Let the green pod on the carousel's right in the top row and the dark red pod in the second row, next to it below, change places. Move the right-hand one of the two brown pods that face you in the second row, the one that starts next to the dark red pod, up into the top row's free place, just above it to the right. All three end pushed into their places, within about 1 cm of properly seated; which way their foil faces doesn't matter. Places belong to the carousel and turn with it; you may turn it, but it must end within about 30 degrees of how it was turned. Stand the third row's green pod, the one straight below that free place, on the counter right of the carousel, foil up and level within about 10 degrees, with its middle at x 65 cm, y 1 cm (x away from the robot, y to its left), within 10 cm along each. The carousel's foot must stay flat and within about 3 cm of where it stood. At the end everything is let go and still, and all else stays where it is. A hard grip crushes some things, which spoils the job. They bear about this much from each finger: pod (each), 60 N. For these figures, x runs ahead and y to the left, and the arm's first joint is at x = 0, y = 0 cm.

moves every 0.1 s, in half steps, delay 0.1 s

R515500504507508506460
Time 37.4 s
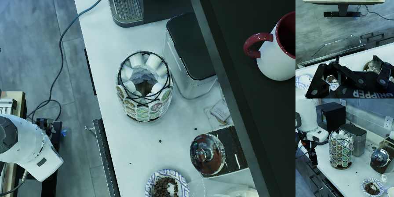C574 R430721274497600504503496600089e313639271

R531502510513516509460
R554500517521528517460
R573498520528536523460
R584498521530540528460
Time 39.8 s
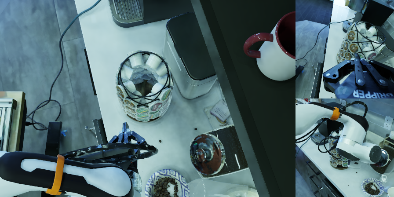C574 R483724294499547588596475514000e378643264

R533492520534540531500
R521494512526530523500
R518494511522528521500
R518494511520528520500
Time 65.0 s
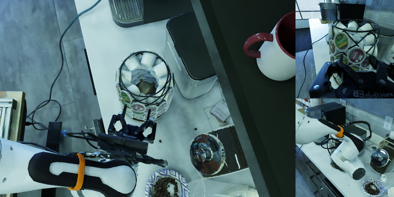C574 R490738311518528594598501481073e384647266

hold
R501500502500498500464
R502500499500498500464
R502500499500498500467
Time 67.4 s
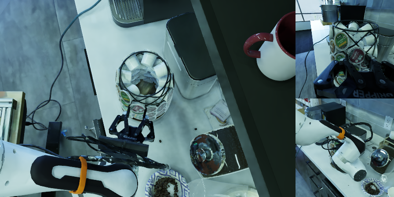C574 R489738309517525595598502482048e385647264

R491482442506504493490
R490480439504504494490
R485480439501502493490
R492480449499496494490
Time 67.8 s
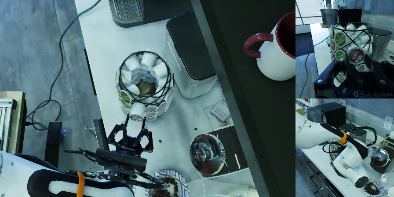C574 R489736300519522596598503480048e385648262

R499480459499490494490
R522476470499476494490
R542476477502466495490
R564478486502456499490
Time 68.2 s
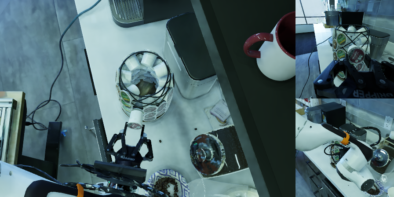C574 R489731295511521597599500489048e388651259

R574484493502454499490
R567494498502462499490
R561500508502466499490
R551498510503470501490
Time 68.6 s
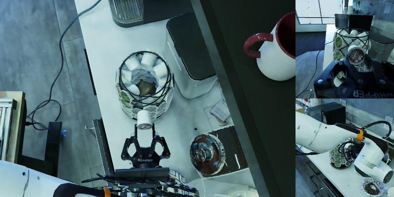C574 R497728295491520598600500509048e400662256

R544494511502472499490
R542490510502476499490
R536490506501482497490
R527492507501486497490
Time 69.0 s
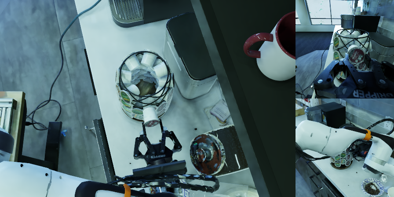C574 R501728297479519596598501521048e408672255

R520494511501490497490
R517492512502492499490
R514492516502492499490
R513492514502494499490
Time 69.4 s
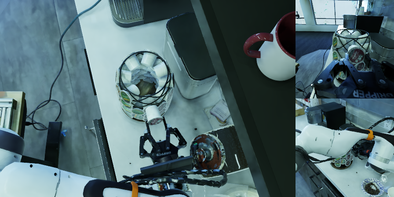C574 R503728299474519595597501526048e411677254

R511492510
R510492507
R508492503
R508492503
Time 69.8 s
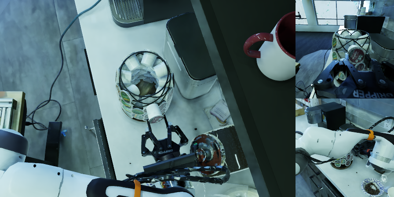C574 R503728300473519594596501527048e412680254

R506492504
R505492502
R503494501
R502496499
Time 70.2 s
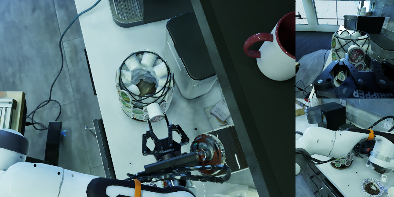C574 R504727300473519594596500528048e412680254

hold
hold
hold
hold
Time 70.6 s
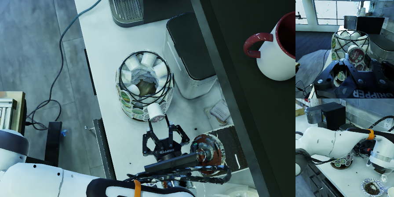C574 R504727300473518594596501528048e412680254

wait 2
R496500502499504498490
R489502500499508498490
R487502501499510498490
R486500502499512498490
R488498503498512496490
R490496502498510496490
R493496503499508494490
